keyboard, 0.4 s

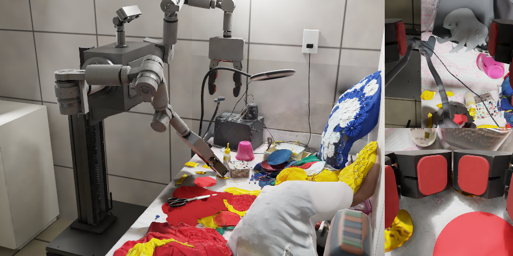R 137 882 1806, 56 78 28, 46 0 -89, 1. L 168 601 2187, -2 100 -3, 95 1 -31, 106. Camera 890, 0 34 94, 100 0 0

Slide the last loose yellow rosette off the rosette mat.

R> a12 w15 q4 x1
